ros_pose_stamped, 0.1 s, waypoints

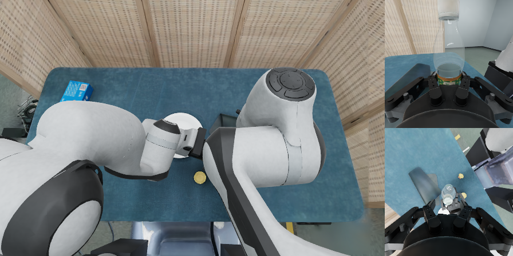R 402 -163 261, 0 0 -100, -82 57 0, 69. L 399 -161 101, -22 -94 -26, -97 22 2, 54. Camera 228 -27 844, 36 1 -93, 4 -100 1
right_pose: {position: {x: 0.4020, y: -0.1628, z: 0.2606}, orientation: {x: 0.464, y: -0.886, z: 0.001, w: 0.002}}
right_gripper: {position: 0.0689}
left_pose: {position: {x: 0.3991, y: -0.1607, z: 0.1008}, orientation: {x: 0.500, y: -0.615, z: 0.373, w: 0.483}}
left_gripper: {position: 0.0543}

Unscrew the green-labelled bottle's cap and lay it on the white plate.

right_pose: {position: {x: 0.4049, y: -0.1605, z: 0.2530}, orientation: {x: 0.454, y: -0.891, z: -0.002, w: 0.001}}
right_gripper: {position: 0.0688}
left_pose: {position: {x: 0.4022, y: -0.1602, z: 0.1026}, orientation: {x: 0.494, y: -0.617, z: 0.383, w: 0.478}}
left_gripper: {position: 0.0147}
